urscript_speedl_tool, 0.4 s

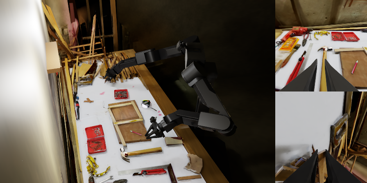R -288 1176 1922, -71 70 13, -69 -72 10, 20. L 58 1067 1090, -83 50 -24, -29 -1 96, 19. Camera 1228, 0 56 83, 100 0 0

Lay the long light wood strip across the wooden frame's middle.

speedl(in_tool([0.058, 0.011, -0.043, 0.00, -0.01, 0.00]), a=5) # right
rq_move(255) # right
speedl(in_tool([0.000, 0.000, 0.000, 0.00, 0.00, 0.00]), a=5) # left
rq_move(204) # left
